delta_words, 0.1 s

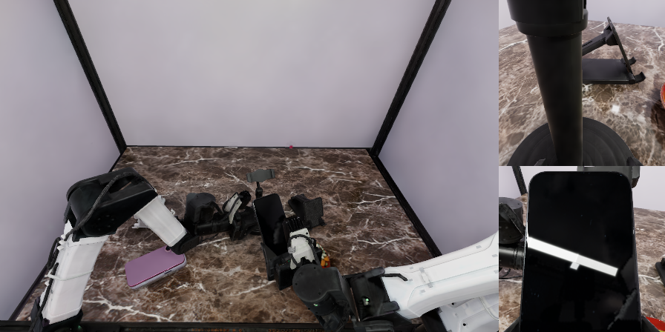R 73 497 306, -41 24 88, 91 3 41, 72. L 22 617 466, 90 24 37, 39 -2 -92, 54. Camera 660, 1 65 76, 100 -1 0

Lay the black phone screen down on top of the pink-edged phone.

R left 3 down 1 near 22 tipnear 5 ccw 7 tipleft 3 close 40 L left 33 up 17 near 5 tipaway 1 ccw 1 tipright 1 open 1
